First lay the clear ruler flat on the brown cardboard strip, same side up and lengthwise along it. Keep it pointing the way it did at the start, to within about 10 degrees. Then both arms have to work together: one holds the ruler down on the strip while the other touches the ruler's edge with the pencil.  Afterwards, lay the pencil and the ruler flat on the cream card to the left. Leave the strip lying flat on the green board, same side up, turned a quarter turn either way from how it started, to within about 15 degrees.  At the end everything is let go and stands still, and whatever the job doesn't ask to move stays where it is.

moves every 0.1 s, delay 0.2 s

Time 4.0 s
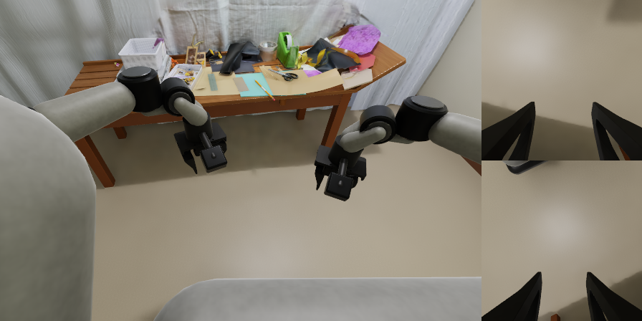C546 R553616337491599492407495535038e616550275 L482607349504600495408501462050e423544285

R493487492506481497500 L507489497503511502500e505477504
R493489490506481497500e499485503 L502490504503503501500
R493488491505481498494e499483503 L499495505
R494485493506481499494 L500498502
R497489499505489499500 L500499501e503488501
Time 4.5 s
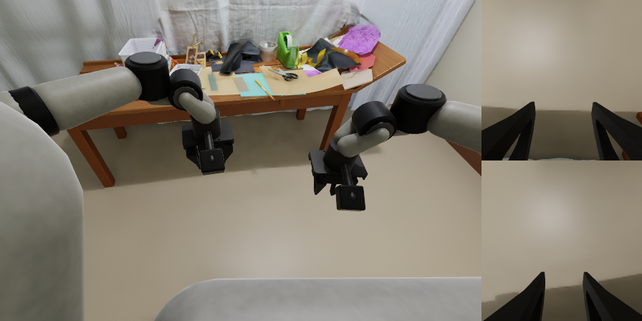C546 R549610331496600500400496501032e616545276 L485603347499600499402499481050e424537286

R496492497504490500500 L500499501e503486501
R498492497504489499500 L499495504
R496490496504488500500e499488501 L500496504
R499493500503494500500e499488501
R500494500502495499495
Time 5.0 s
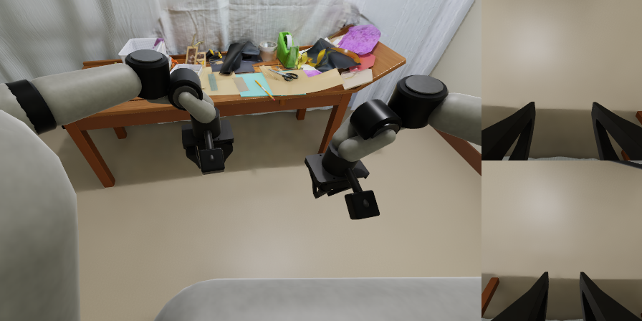C546 R546606328496600506402497478027e616543277 L485603347499600500402499481050e425535286

R499494499502493499495 Le503490501
R497493497503491500500 Le504489501
R496493497503491500500
R497493498503493500500
R500495501502496500500
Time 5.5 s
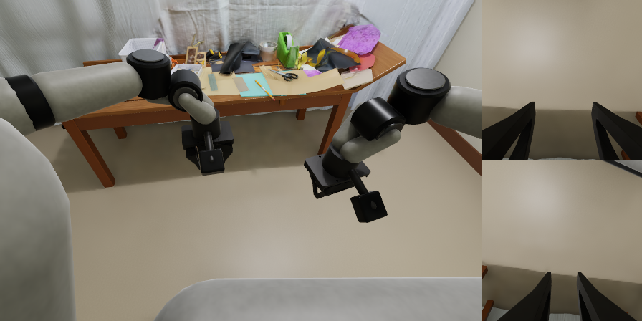C546 R545604326496600509406499466023e615540277 L485603347499600500402499481050e425533286

R500496502
R501498502
R501498502
R501498502 L500501498
R502498503 L500501499
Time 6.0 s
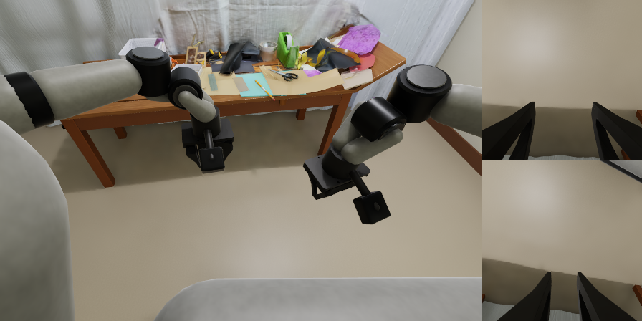C546 R544603325495599510408499461023e615540277 L485602348499600500402499481050e425532286

R501498502
R501499502
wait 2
B505500500
B510501500
B515502500
B518502500
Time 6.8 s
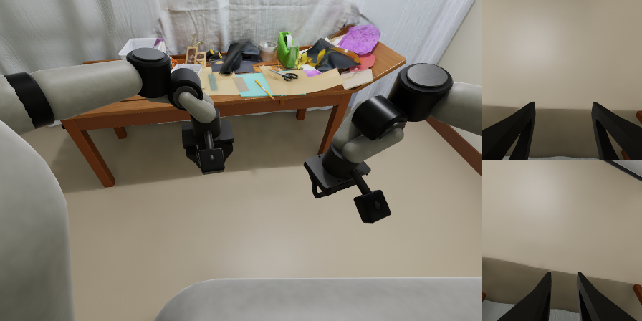C546 R544603326495599511408499461023e615540277 L485603347499600500402499481050e425532287

B519503500
B519503500
B519503500
B519503500
B519503500
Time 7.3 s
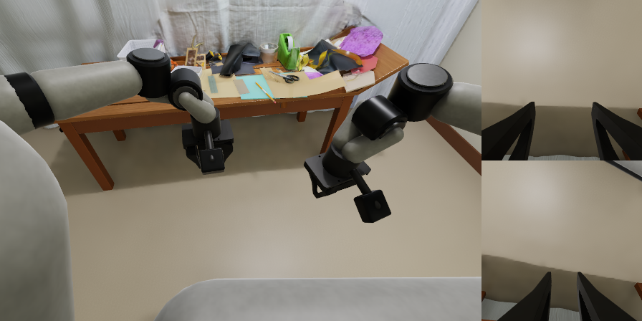C546 R540603326495599511408499460023e612540278 L481603346499600500402499480050e422532285

B519503500
B519503500
B519503500
B519503500
B519504500
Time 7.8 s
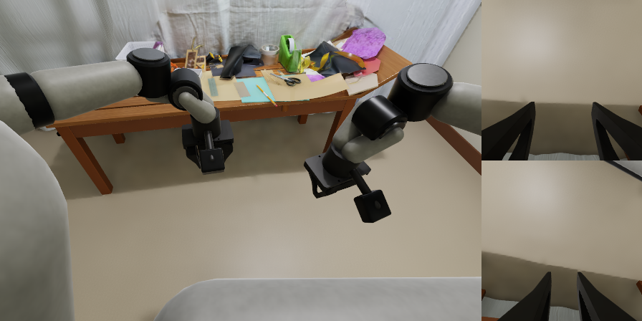C545 R545601326495599511408499461023e616538277 L485601347499600500402499481050e426530286

B520504500
B520504500
B520503500
B519503500
B519503500
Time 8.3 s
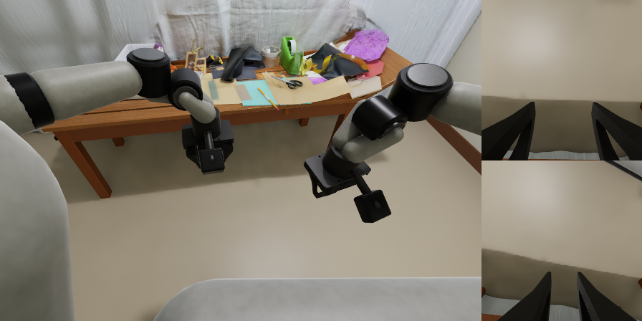C546 R542600327495599511408499461023e613537278 L483600348499600500402499481050e423529287

B519503500
B519503500
B519503500
B519503500
B519503500
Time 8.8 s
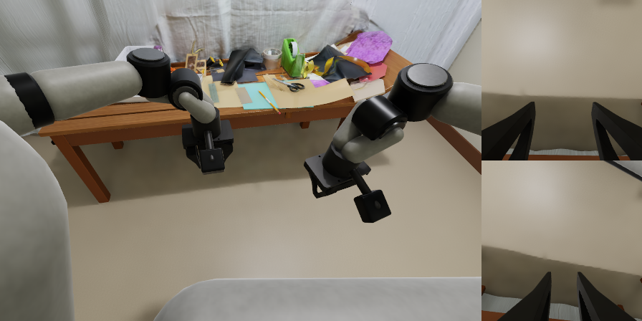C545 R542600326495599511408499461023e613537277 L482600347499600500402499481050e423529286

B519503500
B519503500
B519503500
B519504500
B520504500
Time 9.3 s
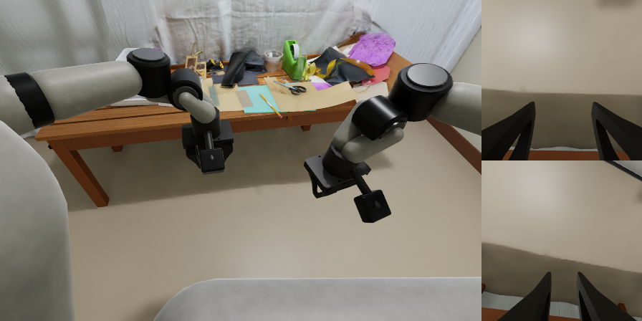C547 R543605324495599511407499462023e613542274 L484605346499600500402499482050e423534286

B520504500
B520503500
B519503500
B519503500
B519503500
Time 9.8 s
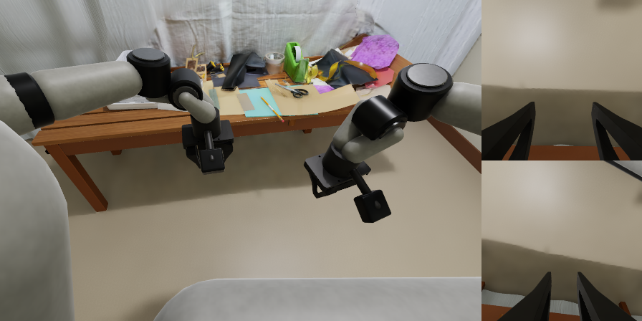C546 R542602327495599511409499460023e614539279 L482602347499600500402499480050e424531286

B519503500
B519503500
B519503500
B519503500
B519503500
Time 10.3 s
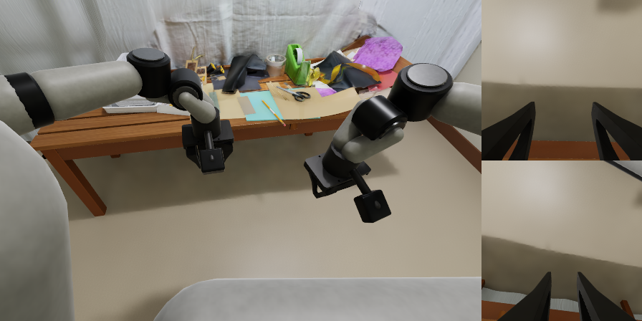C545 R542599326495599511408499460023e613536278 L482599346499600500402499480050e423528284

B519503500
B519503500
B519504500
B519504500
B520504500
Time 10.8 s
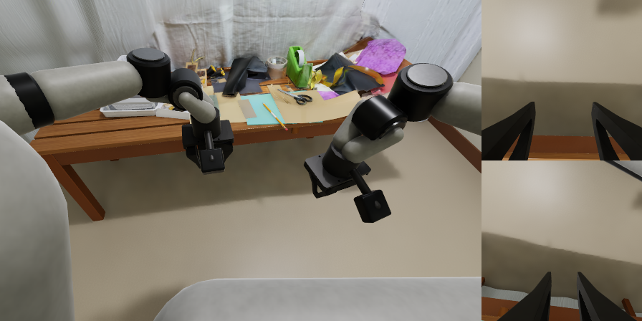C546 R541606325495599511408499461023e612543276 L482606346499600500402499481050e423535285

B520503500
B520503500
B519503500
B519503500
B519503500
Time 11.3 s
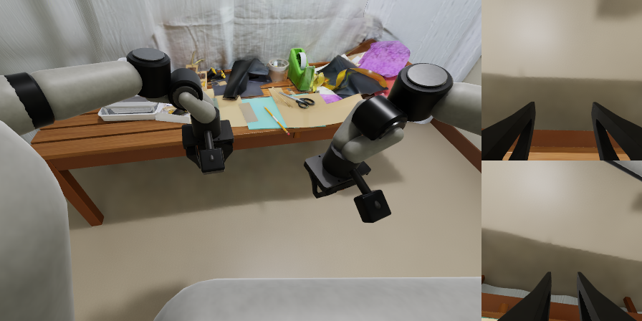C546 R541603326495599511409499460023e613540278 L482603346499600500402499480050e423532285

B519503500
B519503500
B519503500
B519503500
B519503500
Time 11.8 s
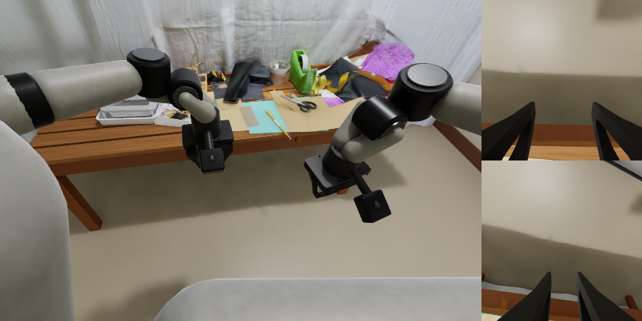C545 R542599327495599511408499460023e613536279 L482599348499600500402499480050e423528287

B519504500
B519504500
B519504500
B519503500
B519503500
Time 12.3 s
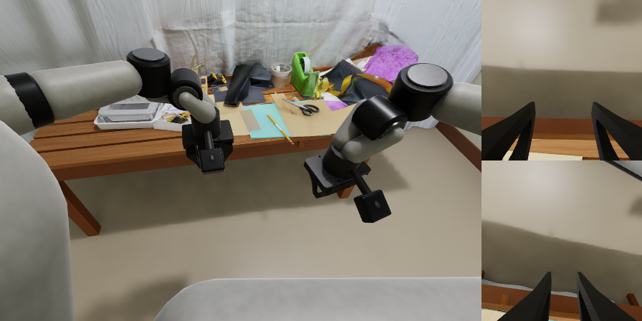C547 R542604325495599511409499459023e614541278 L482604345499600500402499478050e424533282

B520503500
B520503500
B520503500
B519503500
B519503500
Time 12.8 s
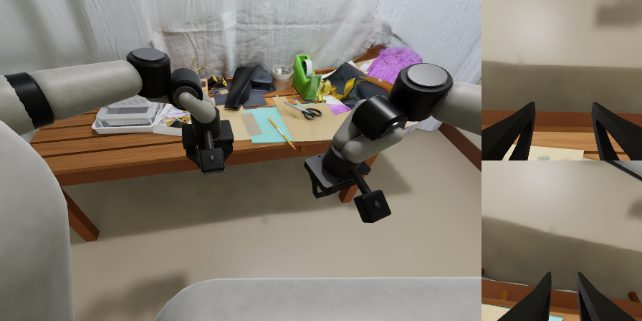C545 R544605323495599511408499460023e616542275 L485605343499600500402499480050e426534282

B519503500
B519503500
B519503500
B519504500
B519504500
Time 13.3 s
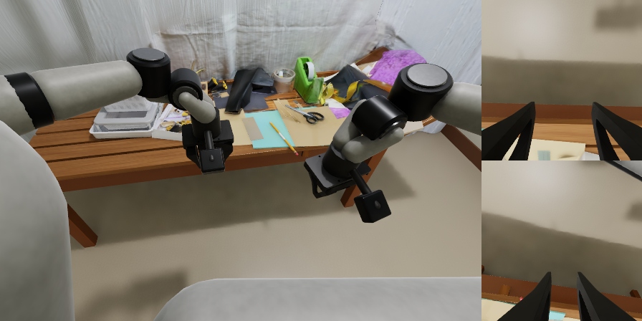C546 R541603325495599511408499460023e612539277 L481603346499600500402499480050e422532285

B519504500
B519503500
B519503500
B519503500
B519503500
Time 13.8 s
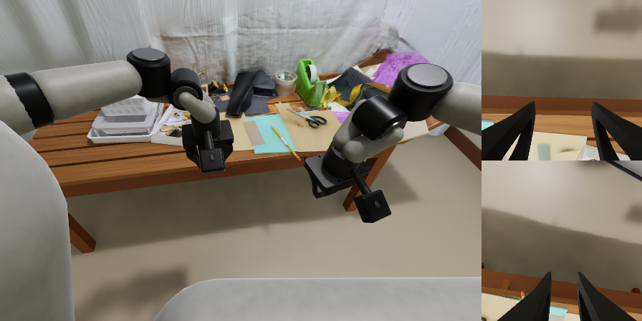C546 R542602327495599511408499460023e614539279 L482602347499600500402499480050e424531286

B520503500
B520503500
B520503500
B519503500
B519503500
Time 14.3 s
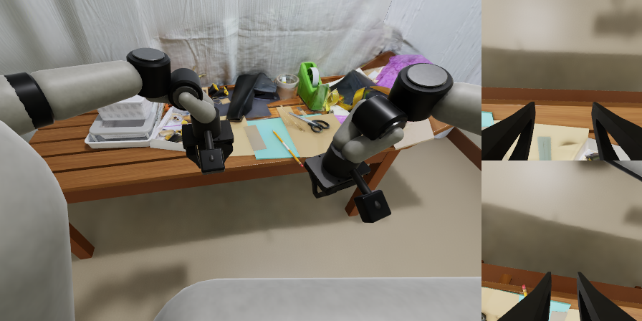C545 R543603328495599511408499460023e615540280 L484603349499600500402499480050e425532288

B519503500
B519504500
B519504500
B519504500
B519503500
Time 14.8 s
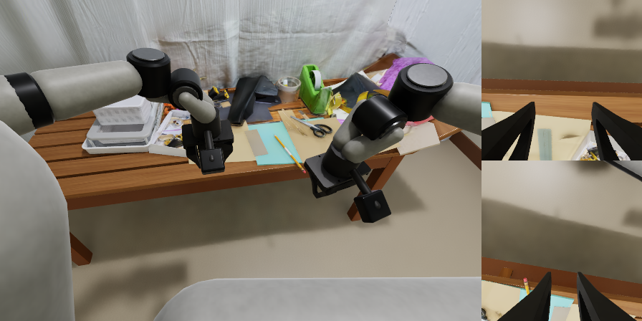C546 R539603323495599511408499460023e611540275 L479603343499600500402499480050e421532282

B519503500
B519503500
B519503500
B519503500
B519503500
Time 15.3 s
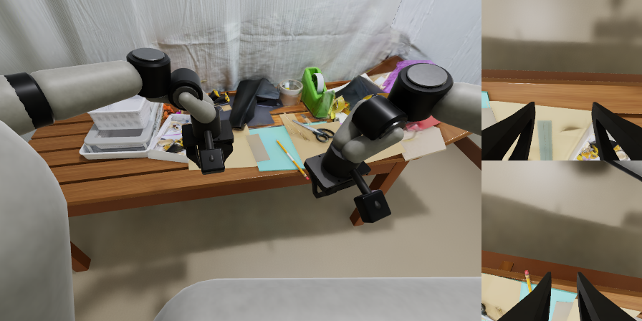C545 R541601327494599510409499458023e613538280 L481601347499600500402499478050e423530284

B519503500
B519503500
B520503500
B520503500
B520504500
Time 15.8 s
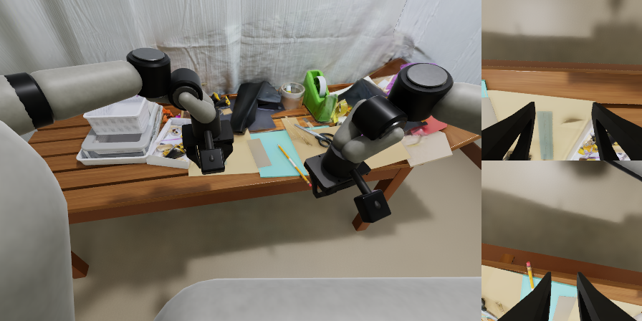C545 R543602326495599511408499461023e614539278 L484602348499600500402499481050e424531287

B519504500
B519504500
B519503500
B519503500
B519503500
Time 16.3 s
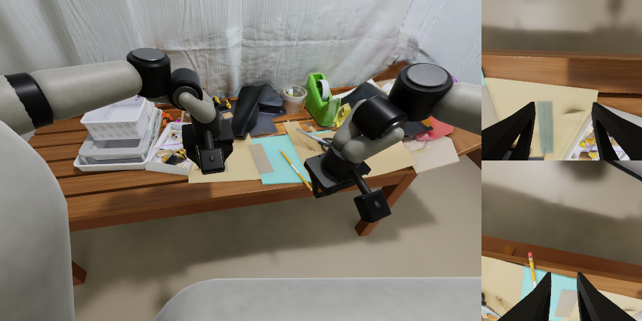C546 R542602326495599511408499461023e613539277 L483602347499600500402499481050e423531287

B519503500
B519503500
B519503500
B519503500
B519503500
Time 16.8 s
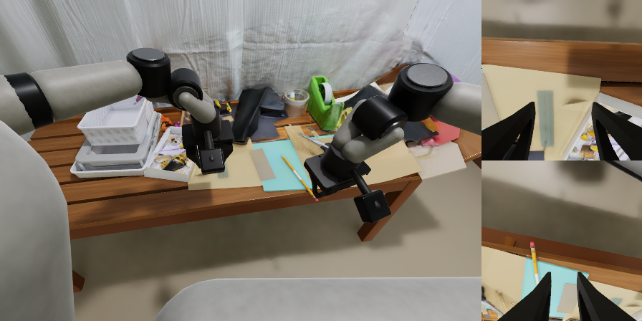C546 R541600328495599511408499460023e612536280 L481600349499600500402499480050e422529287

B519503500
B519503500
B519504500
B519504500
B520504500
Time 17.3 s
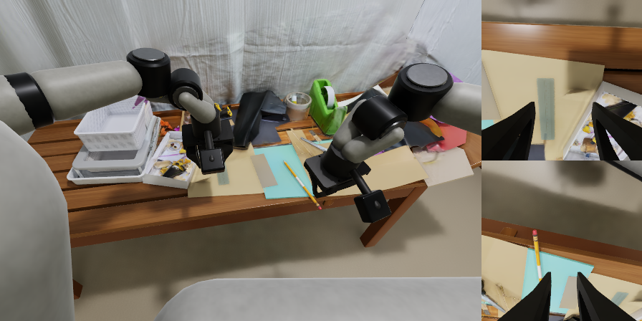C546 R544599327495599511409499460023e616536279 L484599347499600500402499480050e426528285

B520503500
B520503500
B519503500
B519503500
B519503500
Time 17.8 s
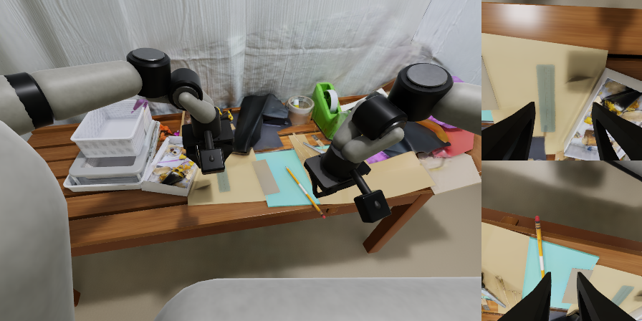C546 R541602326495599511408499460023e613539278 L482602346499600500402499480050e423531285

B519503500
B519503500
B519503500
B514503500
B509502500
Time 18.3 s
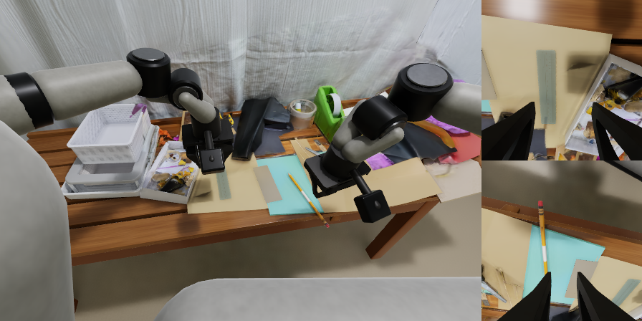C546 R542604326495599511408499461023e613541277 L483604346499600500402499481050e424533285

B505502500
hold
hold
hold
hold
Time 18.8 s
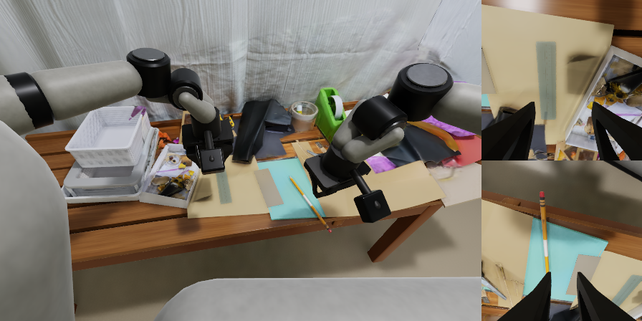C546 R540604328495599511409499459022e612542281 L480604348499600500402499479050e422533286

R504513505
R508526511
R508531510
R504531505
R503526507
R504523506
R502519504499501501500
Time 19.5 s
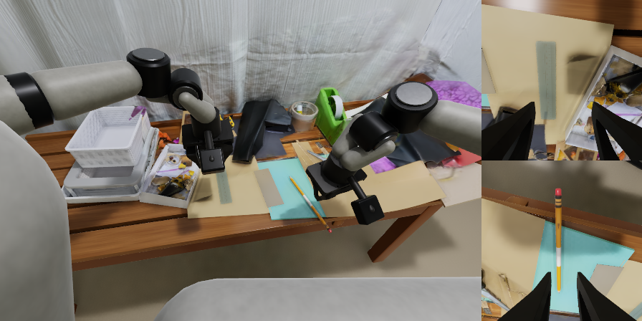C546 R544615334496599512409501459022e611549281 L480604348499600500402499479050e422533286

R500515502
R499513500
R498511499
R499509499
R499508499
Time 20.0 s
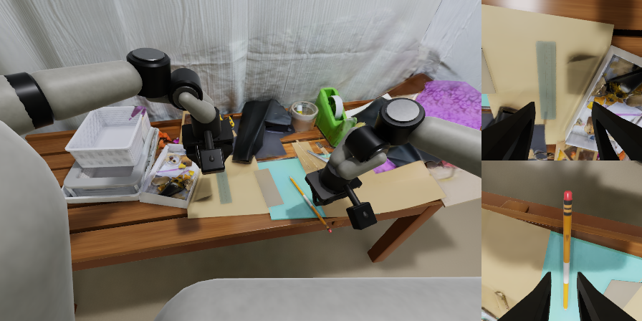C546 R546623335496599512408501461022e610556281 L480604348499600500402499479050e422533286

R499508500
R499508500
R498507499
R499504499
R499501499
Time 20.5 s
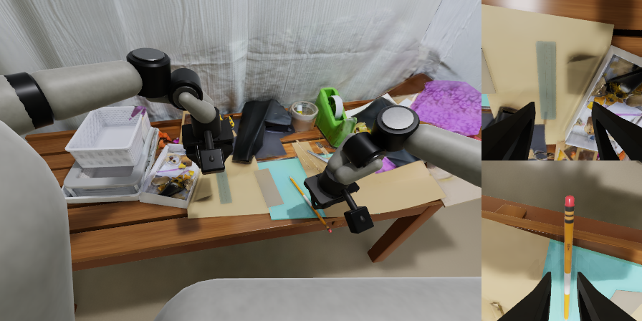C546 R546627336496599511408500461022e609559281 L480604348499600500402499479050e422533286

hold
hold
R499503499
R499506497
R498508496
R498507496
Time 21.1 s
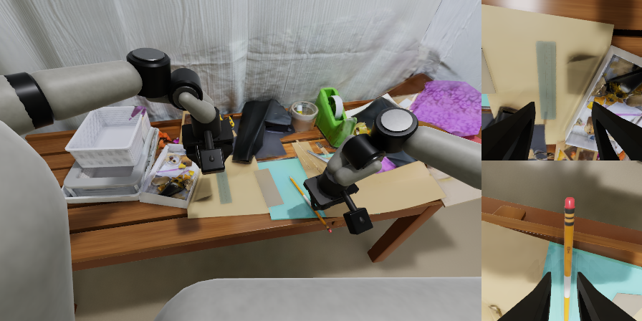C546 R546628336495599511408500461022e609560281 L480604348499600500402499479050e422533286

R497506498
R497506499
R498504499
R498501500
R499500501500499500478
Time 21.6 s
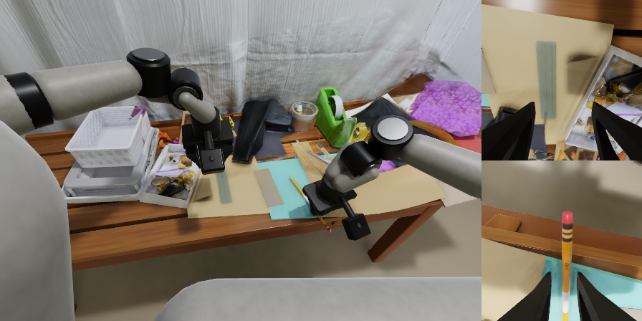C546 R546632334496599511408500460022e609562280 L480604348499600500402499479050e422533286

R499499500500499500478
R500500500500500500492
R500500500500500500495
R499499500500500500495
R500499500500500500495
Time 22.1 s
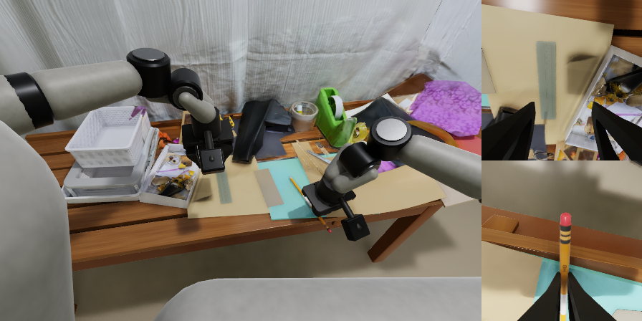C546 R545632334495599511409500460006e609562280 L480604348499600500402499479050e422533286

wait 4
R500486500
R501472500
R514468507499498498495
R528474512498497497495
R527484509497497497495
R527489508496497498495 L502508510
R531492508495495498495 L503516519e513510515
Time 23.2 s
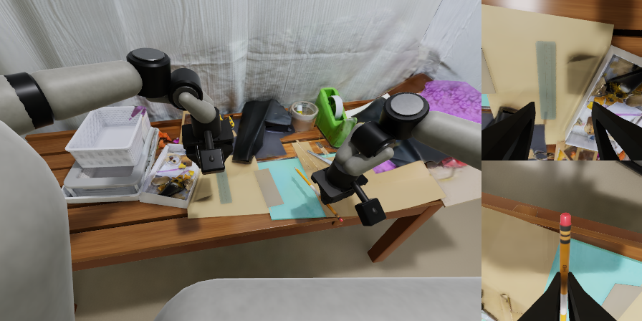C546 R550622336496600507410499457006e610554282 L480604348499600500402499479050e423534286

R536493511495495497495 L505521524e517514519
R519495508497497498495e497491506 L506513513
R504497504e498491504 L507514514
R497498501 L506519522500502499500
R498499502 L505521523
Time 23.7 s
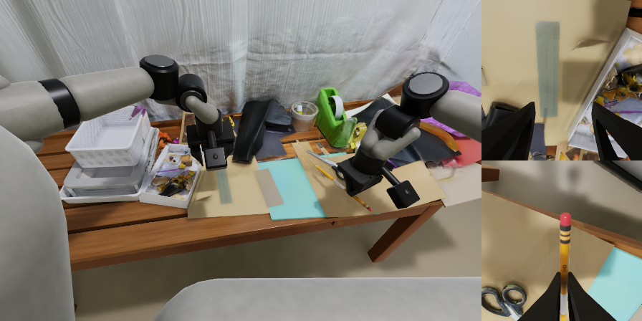C546 R564619339500600499413500452006e610550284 L481611356499600500402499478050e427538292

R499499501 L508521517
L508519516
Re500490501 L506517514
Re500489501 L505515510
R501498502 L505512506
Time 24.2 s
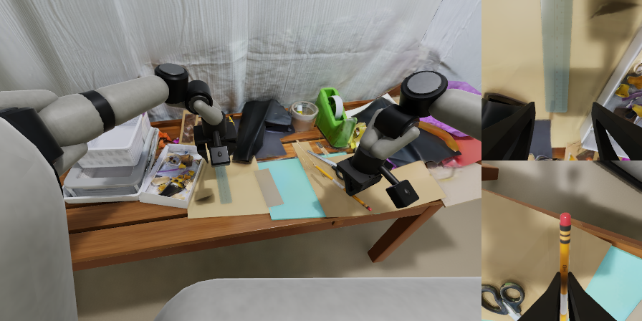C546 R564619339500600499413499451006e609549284 L481620366499600500402499479050e435546298

R501499502 L504511502
L503510500
L501510500
Re499488500 L501509500
Re499487500 L502508500
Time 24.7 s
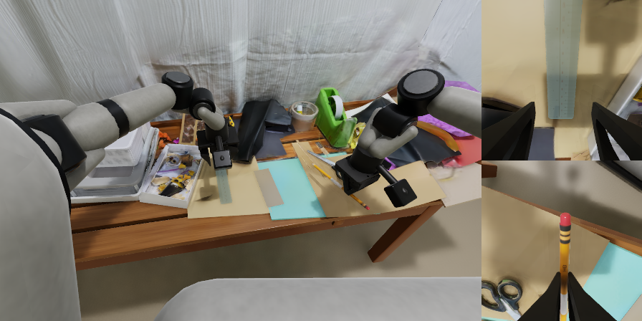C546 R563619339499600499413499451006e609547285 L482625369499600500402499479050e439550301

R502497502 L502508500
R501498502 L502506500
L502503500
hold
hold
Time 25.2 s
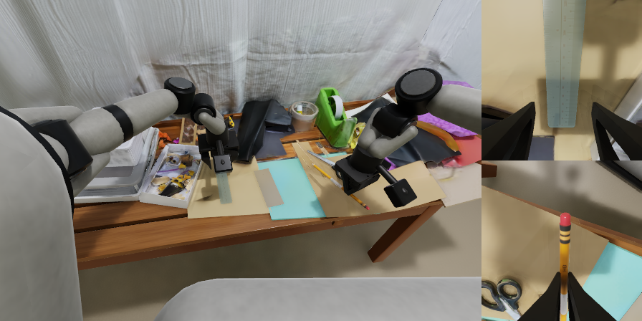C546 R563618339499600499413499451006e609544285 L482628369499600500402499479050e440551301

hold
hold
hold
hold
hold
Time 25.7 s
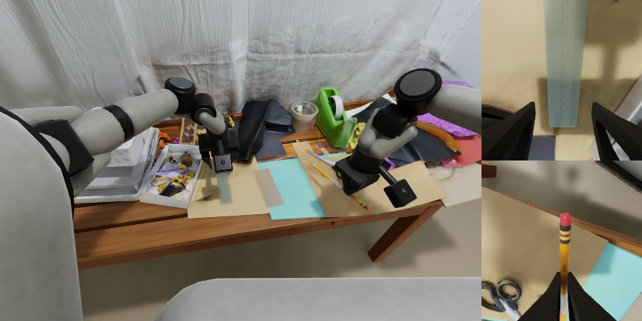C546 R563619339499600499413499451006e609543285 L483628369500600500402500480050e440552301

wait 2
L500504500
L500507500
L500509499
L500508499
L501507499
L501507499
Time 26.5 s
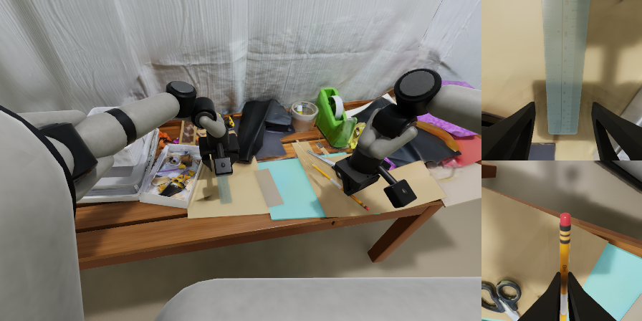C546 R563619339499600499413499451006e609543285 L483631369500600500402500480050e440553301

L500505500
hold
hold
hold
hold
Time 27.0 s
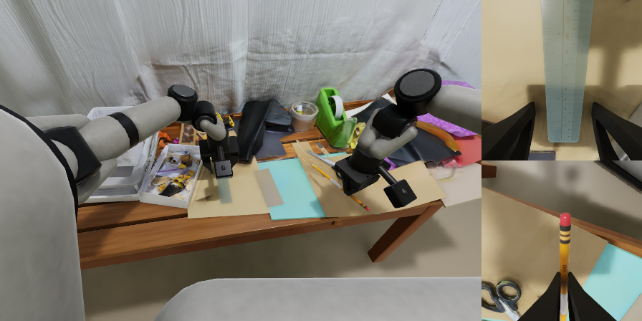C546 R563619339499600499413499451006e609543285 L483633369500600500402500480050e441554301

L500500500500501500468
L500500500500501500468
L500501499500500500482
L500501499500500500489
L499500500500500500489
L500500500500500500489
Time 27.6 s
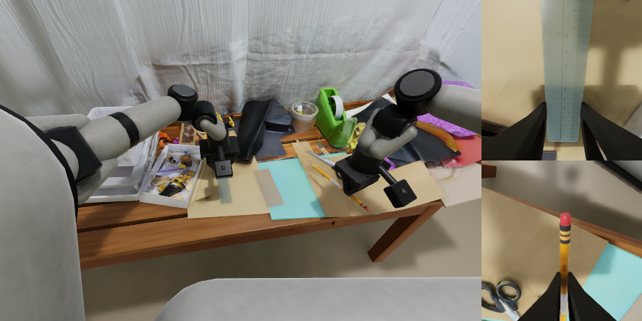C546 R563619339499600499413499451006e609543285 L483633369500600500402500480030e441554301

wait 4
L503491494
L507482488
L515481483499499501490
L520482485
L518488488
R499498501499495499495e495493506 L522493495500498500490
R498496501497491498495e491494511 L527496502500496501490
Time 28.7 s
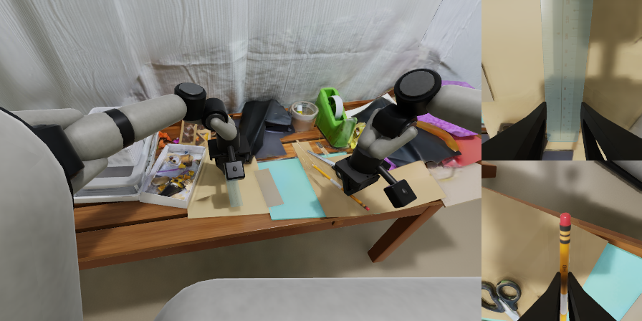C546 R563619339499600499413499451006e609543285 L491627362500600500402500480030e438552300

R495493503497489498495 L537496501
R491492502496488498495 L541497499500499499490
R494496500496489498495 L534498500
R495496500497491498495 L527500501500498501490e519497509
R496495500498493498495 L521500500e517495508
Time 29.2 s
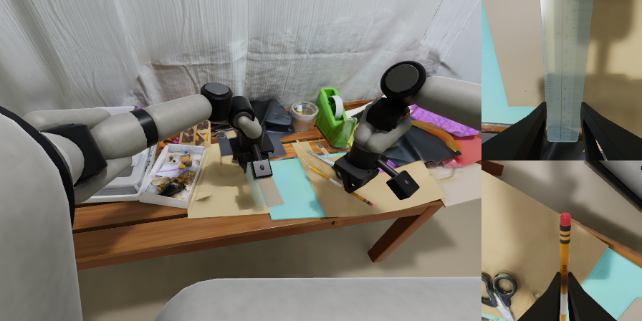C546 R563617340504600495421500439006e605542289 L506626363501600501403501476030e444553302

R494493501497491498495 L514503502
R496495500496490497495 L510504504
R494494500497490497495 L507507502
R495494501498493498495 L505505501
R496495500497491497495 L503501501
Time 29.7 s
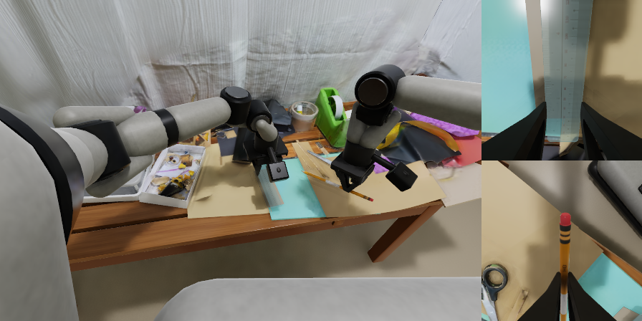C546 R562616340509599491431500428006e600537293 L513629363499600500403499474030e450554305

R494494500496488496495e470449510 L502499501
R492493503498490498495e463440510 L501499501e503493502
R495483512502490496495e455435510 L501498501e505488502
R491480516505488495495 L500497502
R489485507501491497495 L503495500
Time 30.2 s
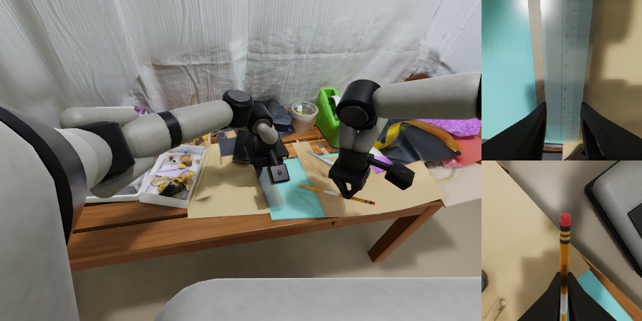C546 R561617337517598486443498418006e590523297 L514631363499600500403499474030e451554305

R490492502499496500495e477472511 L502495499
R499497499496498501495e481475511 Le512481500
R498493502497497500495 L499502499e514480500
R494491504498497501495
R495496499497498501495e495490506 L503499500
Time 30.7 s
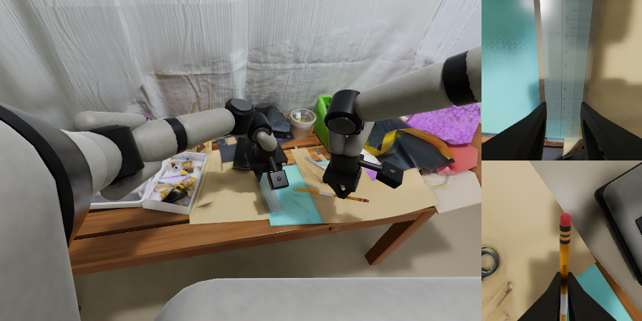C546 R562620337522597489449502414006e579516297 L515636362500600500403500475030e455554305

R497498496497499501495 Le504499499
R497497497 L499503499e500505499
R497500500 L498508497
R497502500 L496511497
R498502500 L498506501
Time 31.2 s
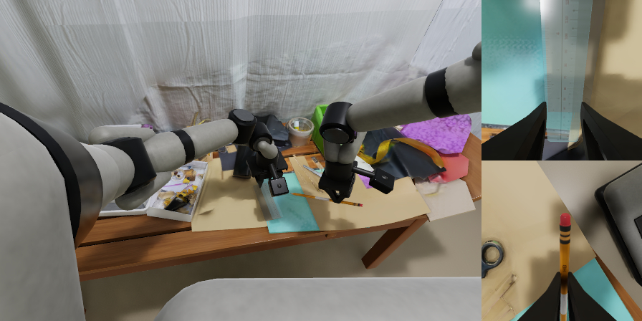C546 R564627337522597488450501413006e580520299 L520642362500600500403501476030e460559304

Re501504498 L501502501
Re502503497 L502500501
Re502503497
Re502503497
Re502503497
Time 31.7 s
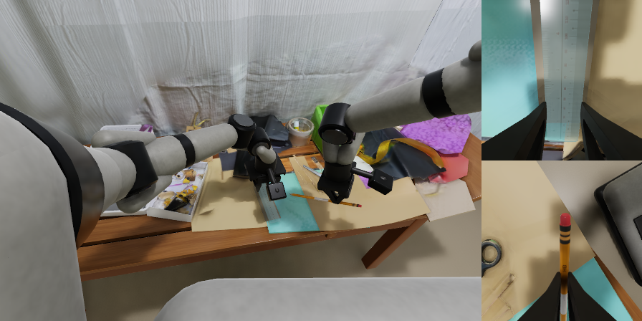C546 R563627337521597488451500413006e580520300 L519645361499600500403499476030e461560304

Re503503497
Re503503497
L499502499500501500490
L498506499499502500490
L498505499
hold
L502498500501500500514
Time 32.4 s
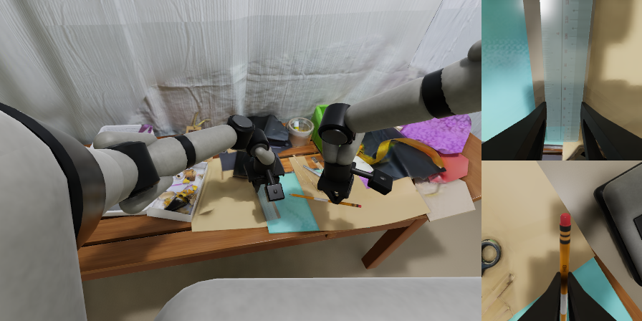C546 R563628337521597488451500413006e579520300 L518647361499600499403499477030e461561304

L501498500501500500511
L500499500500500500508
hold
hold
hold
